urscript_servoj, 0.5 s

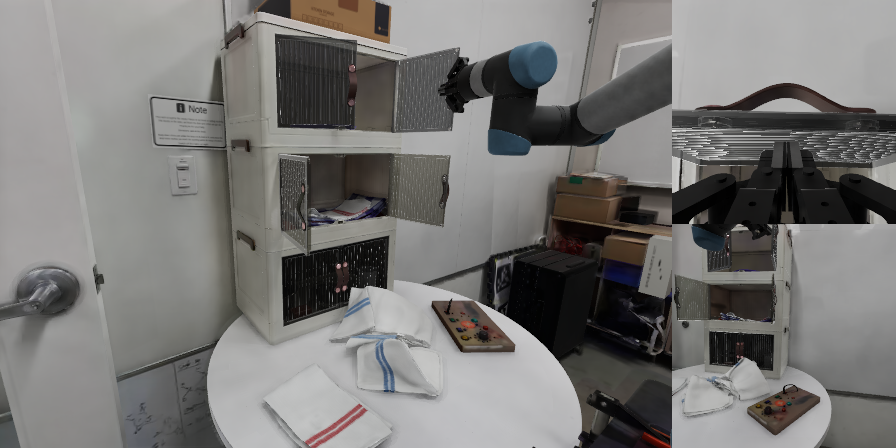R joints -213 -74 94 -200 -79 90, 709 -236 680, 93 -36 0, 0 -1 -100, 1. Camera 130 501 538, 80 -55 -23, -57 -82 1
servoj([-3.7102, -1.2999, 1.6457, -3.4903, -1.3730, 1.5697])
rq_move(252)

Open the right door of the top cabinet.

servoj([-3.7218, -1.2962, 1.6399, -3.4882, -1.3579, 1.5708])
rq_move(255)
